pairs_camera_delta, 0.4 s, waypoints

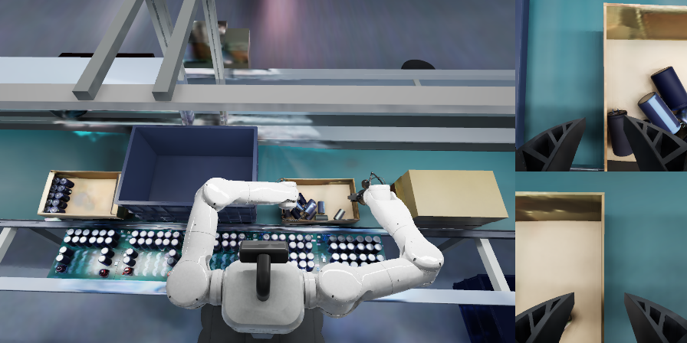R 490 133 1359, 2 9 100, 100 -2 -1, 46. L 121 139 1364, 2 18 98, 100 -2 -1, 46. Camera 1369, -2 -55 -84

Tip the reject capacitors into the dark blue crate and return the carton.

R: position x=+3 y=+17 z=+60 rotation rx=+1.3 ry=+0.3 rz=+0.3 grip=-1 | L: position x=+3 y=+23 z=+57 rotation rx=+1.2 ry=+0.6 rz=+1.7 grip=-1
